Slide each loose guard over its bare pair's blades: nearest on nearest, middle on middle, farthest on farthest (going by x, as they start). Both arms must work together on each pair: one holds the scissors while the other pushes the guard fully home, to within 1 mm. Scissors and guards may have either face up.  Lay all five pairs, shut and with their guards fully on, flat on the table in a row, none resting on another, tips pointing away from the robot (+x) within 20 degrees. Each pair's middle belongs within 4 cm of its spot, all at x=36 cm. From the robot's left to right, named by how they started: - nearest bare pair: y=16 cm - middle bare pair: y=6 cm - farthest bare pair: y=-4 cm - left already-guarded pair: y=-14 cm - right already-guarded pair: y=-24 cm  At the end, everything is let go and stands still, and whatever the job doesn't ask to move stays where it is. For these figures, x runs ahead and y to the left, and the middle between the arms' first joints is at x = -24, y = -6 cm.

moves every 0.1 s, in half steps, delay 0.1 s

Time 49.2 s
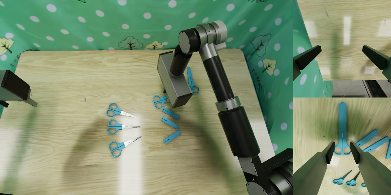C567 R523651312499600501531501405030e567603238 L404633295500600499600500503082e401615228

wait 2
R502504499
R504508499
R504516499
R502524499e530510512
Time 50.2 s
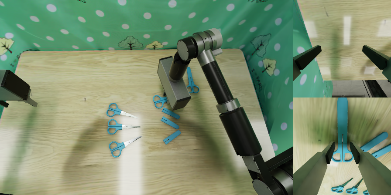C567 R524658312500600501531501405030e572605239 L404633295500600499600500503082e401615228

R500508500e516502510
Re515500512
R504502501
hold
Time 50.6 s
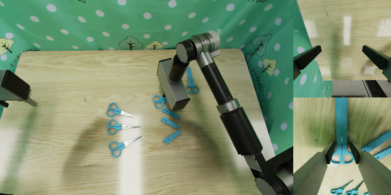C567 R523660311499600501531501405030e574606240 L404633295500600499600500503082e401615228

hold
hold
hold
R502500500500498500495
R502498500500498500495
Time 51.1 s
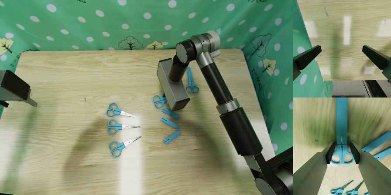C567 R523660311500600501531501405028e574606240 L404633295500600499600500503082e401615228

R500498500500500500494
R500500500500500500494e508498508
R500494500500500500494e514498512
R501488502500500500494
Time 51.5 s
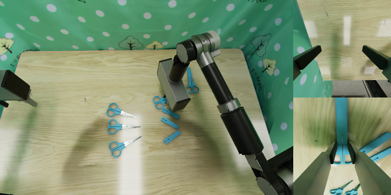C567 R524660311500600500532501405021e575606241 L404633295500600499600500503082e401615228

R501474502500498500494
R500464502500496500507
R499468510500484500500
R500474516500472500500e520482534
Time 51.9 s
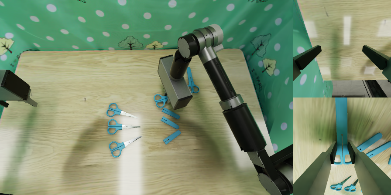C567 R524655312500600500535500406020e576604244 L404633295500600499600500503082e401615228

R502484525500456500500e527478542
R508494535502442499500
R507498539500434500500
R506498543500428500500
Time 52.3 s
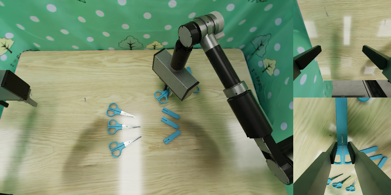C567 R524652317499600500568501427020e579599251 L404633295500600499600500503082e401615228

R508498543500428498500
R508498543500428498500
R505502538500436500500
R506510533500444500500
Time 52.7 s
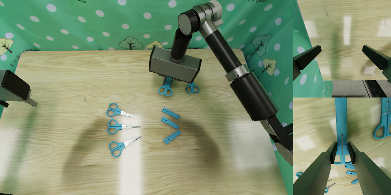C567 R525652326499600500597501475021e581592258 L404633295500600499600500503082e401615228

R504518524500460500500
R502522517500474500500
R500522508500486500500
R501522502
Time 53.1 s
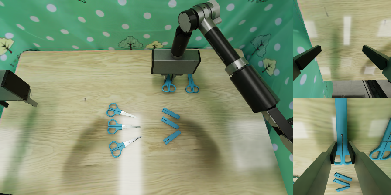C567 R526657331499600500600501502021e581589261 L404633295500600499600500503082e401615228

R500516498
R500508498
R500504500
hold
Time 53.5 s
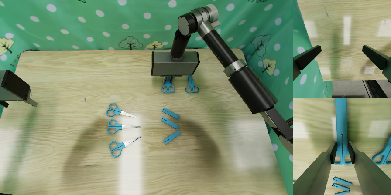C567 R526659331499600500600501503021e581589261 L404633295500600499600500503082e401615228

hold
hold
R500500500500498500514 L511502497500504500460
R500500500500498500508 L520504493502508500460
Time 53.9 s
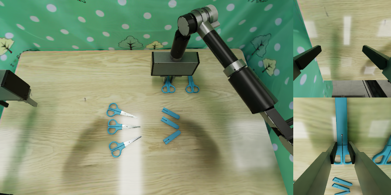C567 R526659331499600500600501503026e581589261 L405633295500600499600500503069e401616228

R500490500 L545510485504518499474
R500482500 L566514477506528500484
R500468500 L589520467508538500500
R500458500 L607524459509544498500
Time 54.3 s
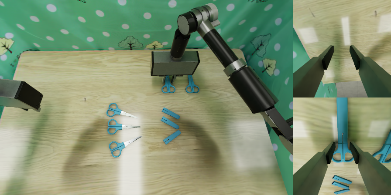C567 R526657331500600500600500504029e581589261 L416636291500600503599500486031e404619224

R500470502 L617526455509546496500e537528454
R500484502 L620526456509548496500e536524456
R500492500 L623526455508548494500
L619524456508548494500
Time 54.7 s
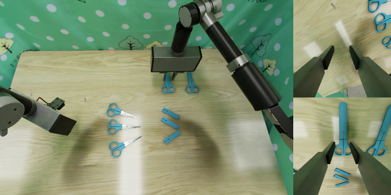C567 R526652330500600500600500504029e581588262 L441641283505599510587501452030e412624213

Re489504493 L628526452506548491500
Re489504493 L628526452505546489500
R496502499 L612524456504544491500
L603522460506542493500
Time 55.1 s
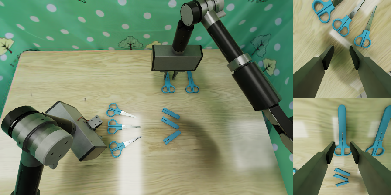C567 R526651331499600500600501504029e581588262 L467646274515598512565500424030e431628200

L578516468503532495500e468504504
L558512475501524496500e463502517
L529508491502514499500
L514504495502506500500
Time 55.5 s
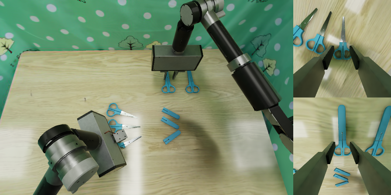C567 R526651331499600500600501504029e581588262 L483649267522597510546499411030e427628200

L505502497
Le487500509
Le487500509
hold
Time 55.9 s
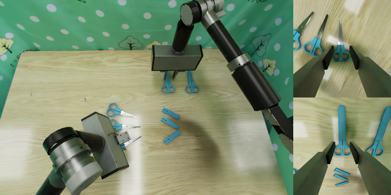C567 R526651331499600501600501504029e581588262 L484650267522597511544500410030e426628200

hold
hold
R498500493500504500500e499506496
R491504477500510502500e500518485
R485510455497516503500e501534473
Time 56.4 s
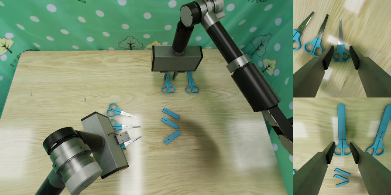C567 R526652330499600500600501501029e580590260 L484650267522597511544500410030e425628201

R481512435495524505500e500546461
R483512421494532507500e499558446
R488510410492540506500e498564434
R494508403492544506500e498564425
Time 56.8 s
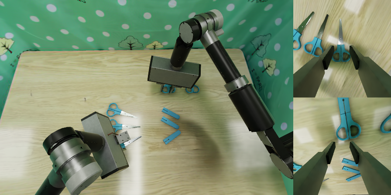C567 R522653315495600497598504479029e580600251 L484650267522597511544500410030e425628201

R502504402492548506500e500564419
R513500400490552506500e501560416
R522498406488552505500e501552414
R528498414489550503500e500544418
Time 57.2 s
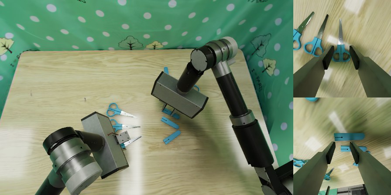C567 R524653295490599493582505443029e580613234 L484650267522597511544500410030e425628201

R528496421491548502500e501536424
R527496435494540500500e502528435
R522496452494528500500e500518452
R514498470496518501500e501510473
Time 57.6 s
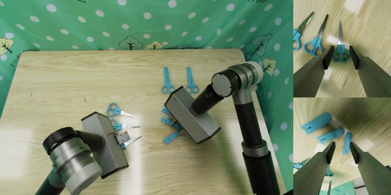C567 R530652279486599491559501420029e581620219 L484650267522597511544500410030e425628201

R505500489498506500500e501504490
hold
hold
hold
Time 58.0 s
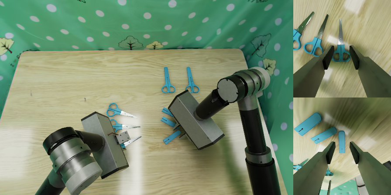C567 R531652277486599491555500416029e581621216 L484650267522597511544500410030e425628201

hold
R498502500500500500495 L498502501
R498504500500498500495 L497504503
R500508500 L497510503
R500512500e525506508 L498514501e476500506
R498518500e529506509 L498520500e470502505
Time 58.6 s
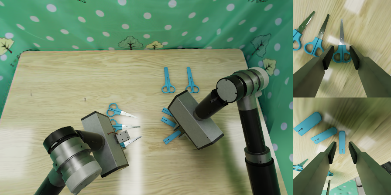C567 R531652276485598490556500417024e581621217 L484651267522597511544500410030e424629201

R503522503 L498526501
R502522500 L498528500
R500524498 L499528498
R500520498 L500522498
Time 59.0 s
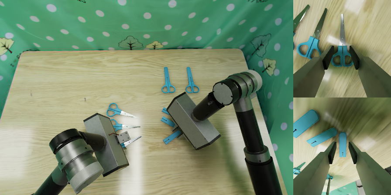C567 R531657277485599491556500417024e585622217 L484656268522597511544500410030e420629200

R500516498e521504505 L500518498
R500510500e522502510 L498512500e485500502
R503506503 L498506500e486500505
hold
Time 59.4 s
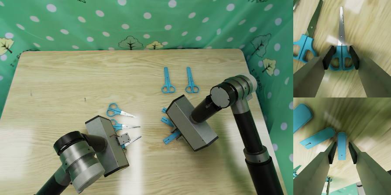C567 R530659276485598490556500417024e587623217 L484659267522597511544500410030e418629199

hold
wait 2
R500498500500498500495 L500500500500498500495
R500496500500498500495 L500498500500498500495
R501498502500500500494 L500498500498500500494
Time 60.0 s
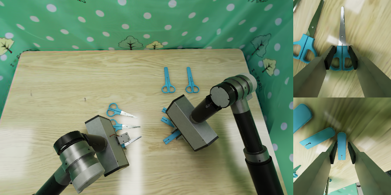C567 R530659276485598490556500417021e587623217 L484659268522597511545500411026e418629200

R500500502502500500494 L500500500500500500494
R500496500502500500494 L500500500500500498494
R500490500500500500495 L500502498500500498494
R498478501500500500495e505494520 L500502500500500498495
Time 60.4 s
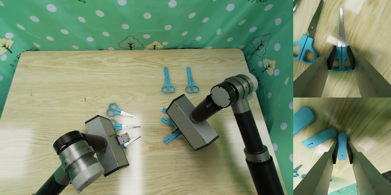C567 R531659277485598491556501417016e587623218 L484659268523597511545500411022e417629199

R495470503500502498507e504492524 L500502500500500498495
R477476511503506495500 L500500502500500498507
R455482515506510493500
R438494517507512489500
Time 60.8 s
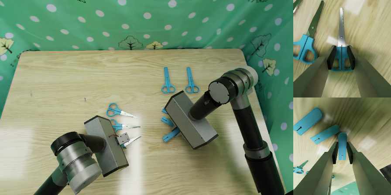C567 R528654278488599492553500415016e585620222 L484659268524596512545500411021e417629199

R427502521507514487500
R441510514504510491500e472478528
R461516509503506495500e493486527
R485518509
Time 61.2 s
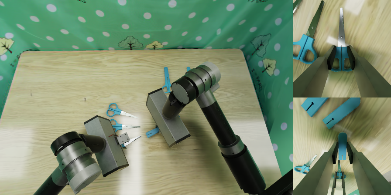C567 R514655281494600497545500411016e577616226 L484659268524596511545500411021e417629199

R496516501
R498512500
R500506500e517500515
Re517500515
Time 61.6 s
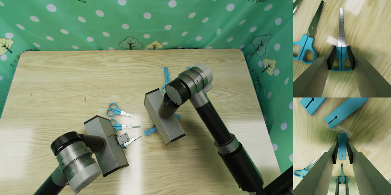C567 R513658282495600498545500411016e577616227 L484659268524596511545500411021e417629199

R503502503
hold
hold
hold
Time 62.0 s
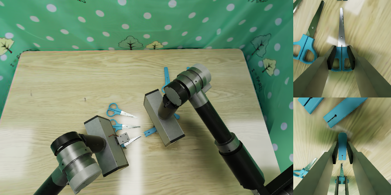C567 R513658282496600498545500411016e579615229 L484659268524596511545500411021e417629199

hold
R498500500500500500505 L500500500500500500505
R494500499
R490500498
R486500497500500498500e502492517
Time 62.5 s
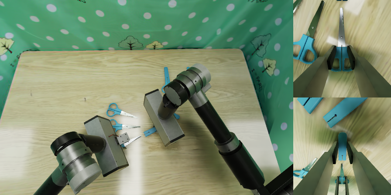C567 R513658282495600498545500410016e579615229 L484659268524596512545500411021e417629199

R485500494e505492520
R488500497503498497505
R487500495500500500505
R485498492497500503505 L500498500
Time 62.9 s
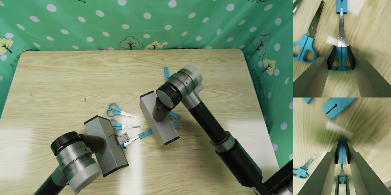C567 R510658281497600499545500411010e579614231 L484659268524596512545500411021e417629199

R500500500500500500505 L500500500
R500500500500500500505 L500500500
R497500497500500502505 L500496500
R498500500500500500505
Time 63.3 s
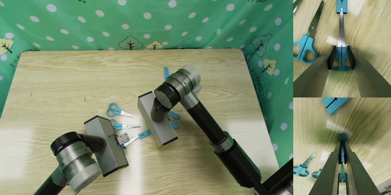C567 R509658280496600498545500411002e578614231 L484659268524596512545500411021e417629199

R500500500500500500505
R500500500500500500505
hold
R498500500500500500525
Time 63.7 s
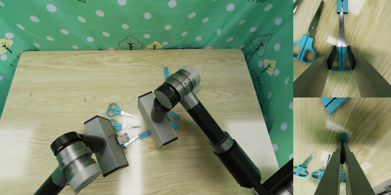C567 R508658280496600498545500411000e578614231 L484659268524596512545500411021e417629199

R500500500500500500525
R502500500500500500505
hold
hold
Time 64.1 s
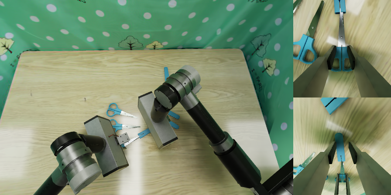C567 R508658280496600498545500411024e578614231 L484659268524596512545500411021e417629199

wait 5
R498496500
R500492500
R503494505500496500500
R504496509500492502500e518494525
R505498512498490501500e524492529
R511502515500490502500
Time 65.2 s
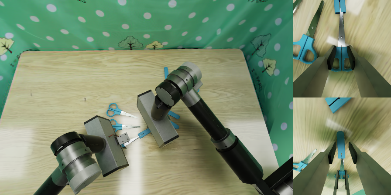C567 R508656281495600497548500412024e579613233 L484659268524596512545500411021e417629199

R504504507
R504508501
R500512500
R500514500e512498511
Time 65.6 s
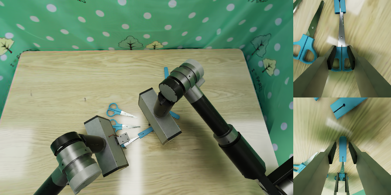C567 R509658282494600497551501414024e581613235 L484659268524596512545500411021e417629199

R500510498e514496516
R504504501
hold
hold
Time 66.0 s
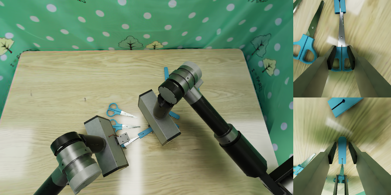C567 R509659282494600497552500414024e583613237 L484659268524596512545500411021e417629199

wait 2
R500500500500500500495
R500502500500500500495
R500500500500500500494
R500500500500500500494
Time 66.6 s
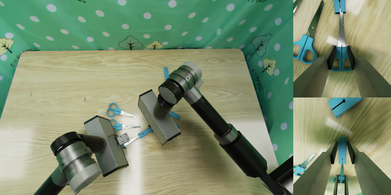C567 R509659282494600497552501414018e583613237 L484659268524596512545500411021e417629199

R500502500500500500494
R500500500500500500495
R500500500500500500495
R500500500500500500507
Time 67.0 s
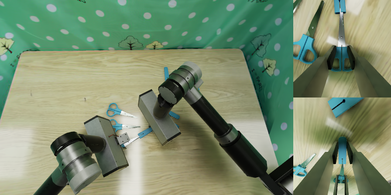C567 R509659282494600497552501414015e583613237 L484659268524596512545500411021e417629199

hold
hold
hold
R500498500500500500505 L500498500
R500494500 L500494500
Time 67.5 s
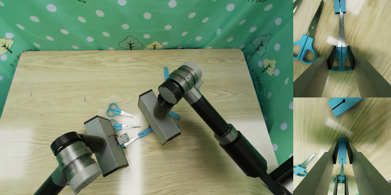C567 R509659282494600497552501414015e583613237 L484659268524596511545500411021e417629199

R497488497500504500500 L500492500
R496484493500508500500 L500488500
R492490490500508500500e500496506 L500490500
R489496487500510500500e500496506
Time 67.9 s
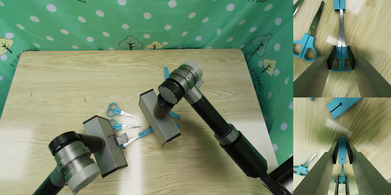C567 R509658281494600497548500412015e583613237 L483658267524597511545499411021e417629199

R485500488
R478500488
R473498485
R469498484
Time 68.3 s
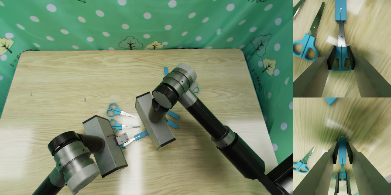C567 R505657279494600497545500410015e581612237 L483658267523597511545499411021e417629199

R467498483e485490509
R469500484e487488511
R476500488
R478498488
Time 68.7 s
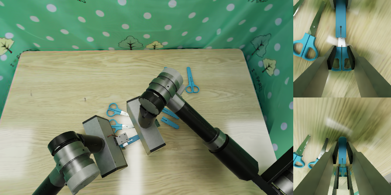C567 R499657275494600497545500410015e578610237 L483658267523597511545499411021e417629199

R482498491
R485498492
R489498493e502492515 Le492498506
R493500496e506490518 Le492498506
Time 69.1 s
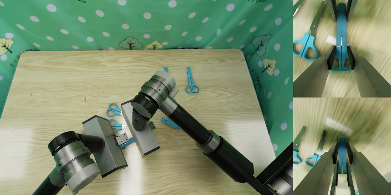C567 R496658273494600497544500410015e576610237 L483658267523597511545499411021e417629199

hold
hold
hold
hold
R498498500500500500514
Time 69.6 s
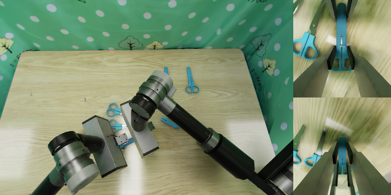C567 R495658273495600497544500410015e576609239 L483658267523597511545499411021e416629200

R499498498500500500511
hold
hold
hold
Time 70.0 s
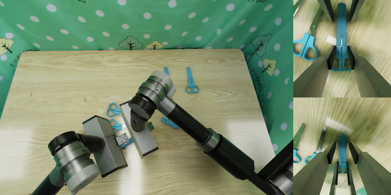C567 R495657273494600497545500410026e577609239 L483658267523597511545499411021e416629200

hold
R503496503
R507490504
R516482508
R526476513 L500498500
R544480523e538496528 L500486500
R558488531e552498530 L500478500
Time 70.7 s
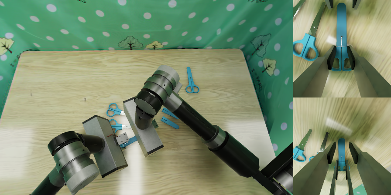C567 R499653274494600497545500411026e579608241 L483657267523597511545499411021e417629200

R554494532 L495476511500494500500
R540496522 L491476520500488500500
R520498511 L478484544500478500500
R505500503 L467494564500466500500
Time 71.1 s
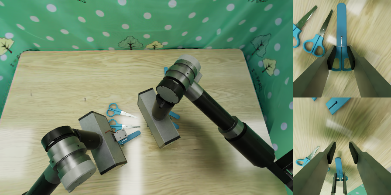C567 R508652280494600497545500410026e587608245 L482652270523597512551499414021e419628203

L453498587500454500500
L445498604500444500500e502486542
Re508494510 L441496611502440500500e499482553
Re509494513 L438498614502442500500
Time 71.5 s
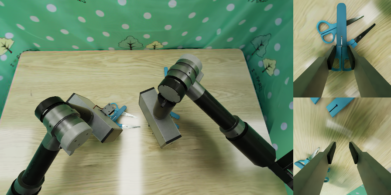C567 R509652280494600497545500411026e588608245 L471652290516597520579499439021e421626210

L438500612500440500500
L441498611500440500500
L448502598500448500500e493468566
L456508586500454500500e480468563
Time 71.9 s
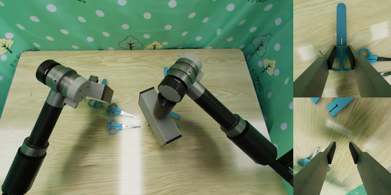C567 R509651280494600497545500411026e588608246 L458652314506597525598499481021e425621221

L463516565500468502500
L475522543500480500500
L488522522500488500500
Re508494510 L497522505e473498508
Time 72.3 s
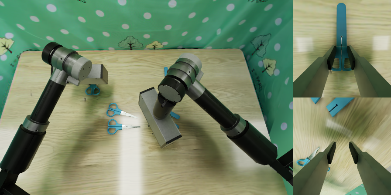C567 R509651280494600497545500411026e589608246 L451656327500597526600499503021e422616230

Re508494510 L500516500e465498508
L496508501
L498504501
hold
